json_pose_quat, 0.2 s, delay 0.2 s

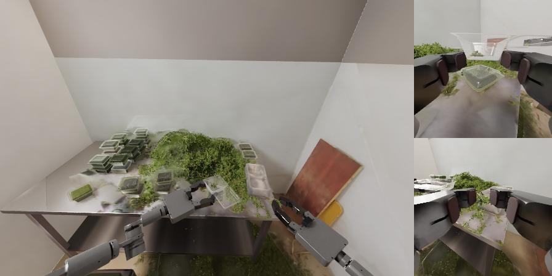R 555 -394 136, 89 45 -7, 45 -89 -3, 34. L 655 -38 110, 53 -84 -5, -85 -53 -1, 72. Base. Camera 50 1 816, 87 -1 -49, 0 -100 2
{"right": {"position": [0.555, -0.394, 0.136], "rotation": [0.167, -0.713, -0.160, -0.662], "gripper": 0.034}, "left": {"position": [0.655, -0.038, 0.110], "rotation": [0.328, 0.632, -0.354, 0.607], "gripper": 0.072}, "base": [0.000, 0.000, 0.000]}

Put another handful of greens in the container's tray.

{"right": {"position": [0.556, -0.398, 0.179], "rotation": [0.234, -0.691, -0.242, -0.640], "gripper": 0.033}, "left": {"rotation": [0.328, 0.631, -0.354, 0.607], "gripper": 0.055}, "base": [0.000, 0.000, 0.003]}
